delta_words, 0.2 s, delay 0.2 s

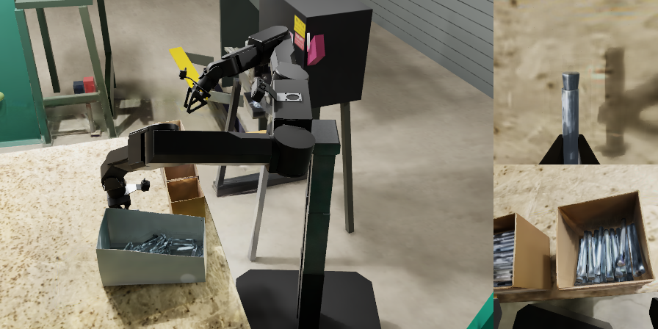R -218 1013 1860, -60 72 -35, -21 29 93, 99. L -401 1166 1438, 10 98 17, 24 14 -96, 8. Base. Camera 1203, 0 56 83, 100 0 0

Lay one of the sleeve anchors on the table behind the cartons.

R right 0 tipaway 0 open 1 L down 16 away 1 tipaway 0 close 8 B500500500
